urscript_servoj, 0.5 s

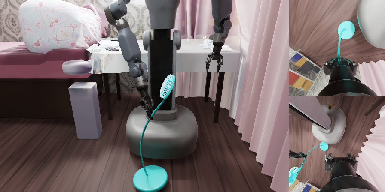R joints -156 76 54 120 -7 -29 -37, -239 -328 -57, -23 16 -96, 28 -94 -22, 71. L joints 123 -83 -3 -57 -80 11 -17, -540 53 -234, -53 -30 -80, 74 -62 -26, 13. Camera -1553 -3 353, 91 8 -40, 8 -100 -3
servoj([-2.7178, 1.3333, 0.9377, 2.0873, -0.1225, -0.5100, -0.6511]) # right
rq_move(81) # right
servoj([2.1462, -1.4429, -0.0571, -0.9973, -1.4014, 0.1956, -0.2934]) # left
rq_move(223) # left

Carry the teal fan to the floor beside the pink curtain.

rq_move(82) # right
servoj([2.0539, -1.6052, 0.0363, -0.7734, -1.4085, -0.0475, -0.2862]) # left
rq_move(255) # left
